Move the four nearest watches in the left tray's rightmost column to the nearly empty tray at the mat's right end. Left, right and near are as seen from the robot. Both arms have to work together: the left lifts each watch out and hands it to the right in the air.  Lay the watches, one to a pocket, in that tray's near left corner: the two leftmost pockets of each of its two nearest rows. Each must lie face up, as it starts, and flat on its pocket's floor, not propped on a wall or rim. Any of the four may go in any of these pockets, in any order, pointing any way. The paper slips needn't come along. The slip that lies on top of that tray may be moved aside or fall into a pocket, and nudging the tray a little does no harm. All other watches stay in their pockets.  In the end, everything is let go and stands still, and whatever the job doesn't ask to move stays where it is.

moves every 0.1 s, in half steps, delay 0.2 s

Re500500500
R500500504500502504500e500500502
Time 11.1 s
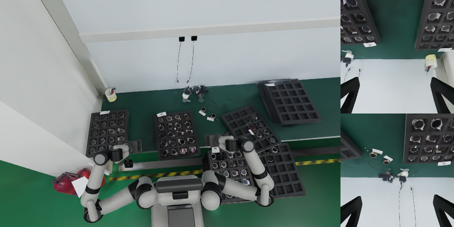C561 R564750346494583556401500489089e614747266 L444749338499582557400501496089e406747252

R499500508498502508500e502502504
R497500510495504514500e502502506
R497500514495506518500e502504506
R497498518493506522500e501506508
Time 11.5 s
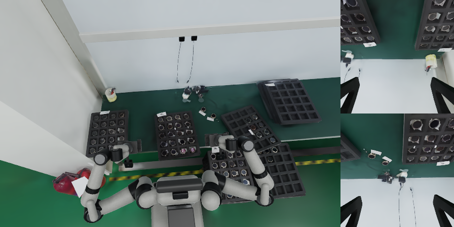C561 R563751346492584554401497490089e614747266 L444749338499582557400501496089e406747252

R499498522493506524500e501506510
R496494524492508528500e501508510
R494492528492510532500e501510512
R494492532490510533500e501510514
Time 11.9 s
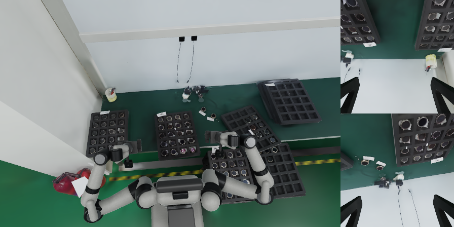C561 R562751349481585549402481495089e614748268 L444749338499582557400501496089e406747252

R494490536490510535500e501510516
R492488538490512539500e501510518
R490484539489512541500e501512518
R489484543489512541500e501512522
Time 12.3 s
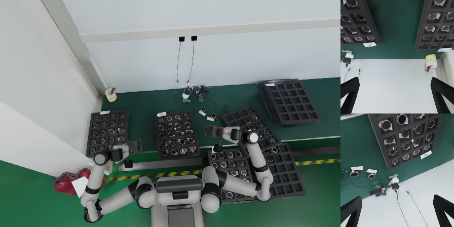C561 R560751355466583544408461502089e615749271 L444749338499582557400501496089e406747252

R487484547487512543500e500512524
R485482549487512543500e498510526
R483482551487512543500e498510528
R481482553485512545500e496510530
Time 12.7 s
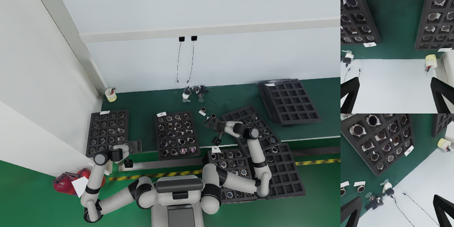C561 R556749364443573538427434517089e615752275 L444749338499582557400501496089e406747252

R479484555483510545500e496510534
R476486557483510543500e494510534
R470488556483512541500e494508536
R466490556484512539500e492506536
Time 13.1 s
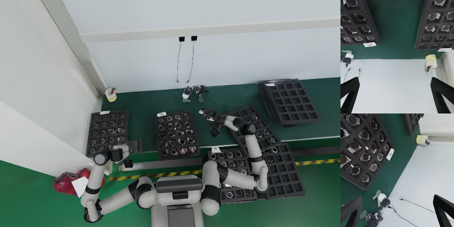C561 R552748374425556534453418532089e614754281 L444749338499582557400501496089e406747252

R461496554482510537500e490504537
R457500551480508535500e490502539
R451504547478508533500e488500539
R445508543478508529500e486498539
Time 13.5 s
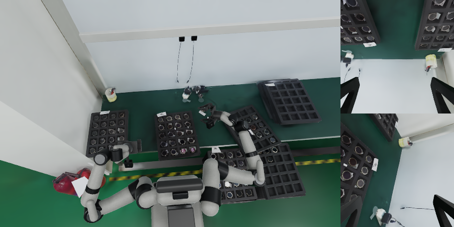C561 R544748385414539533480415548089e613755288 L444749338499582557400501496089e406747252

R438512536478506525500e486496539
R434518532477506521500e484494539
R432524526477506517500e484492537
R429528518477504513500e484490537
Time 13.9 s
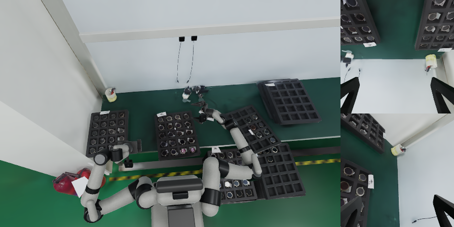C561 R532753392409527530499423564089e610755296 L444749338499582557400501496089e406747252

R427532509477502509500e482490535
R426534503480502507500e482488533
R428538495482502503500e482486531
R431542488482502499500e484484529
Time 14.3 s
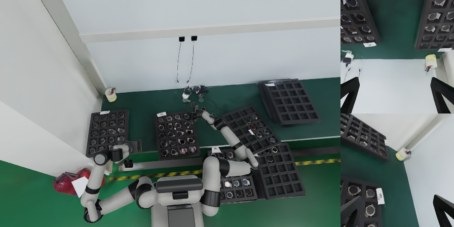C561 R519760394407525528506436576089e607754302 L444749338499582557400501496089e406747252

R437544484482502495500e484484527
R441544480484500493500e484484525
R447544477488500493500e485484523
R456544473489500491500e487484519
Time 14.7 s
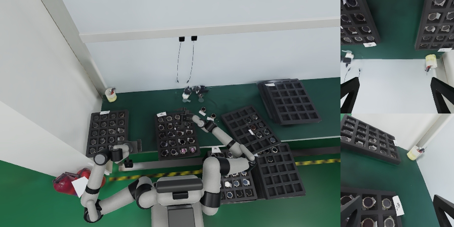C561 R503771390408530524506450586089e603750308 L444749338499582557400501496089e406747252

R462544472491500489500e487484517
R468542474493500490500e487484515
R474538474495500490500e489486515
R479532479495500490500e491488511
